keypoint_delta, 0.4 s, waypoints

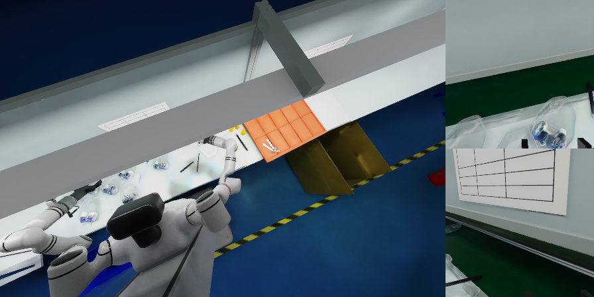R -226 872 336, -87 31 37, 39 0 92, 64. L -686 789 15, -10 82 57, 99 1 17, 64. Camera 1020, 0 97 25, 100 0 0

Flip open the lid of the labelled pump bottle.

R502513499500500501501500501
